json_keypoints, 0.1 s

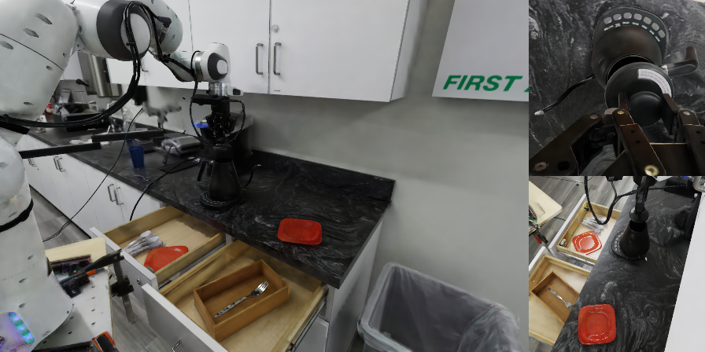R 593 394 481, -2 -1 -100, -50 87 0, 35. Camera 188 -568 729, 50 78 -37, 85 -53 2
{"arm": {"points": [594.9, 395.6, 600.7, 606.4, 370.7, 480.7, 579.2, 418.1, 480.7]}}

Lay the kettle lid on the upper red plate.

{"arm": {"points": [596.8, 396.8, 600.8, 600.4, 387.5, 480.8, 590.4, 404.9, 480.8]}}
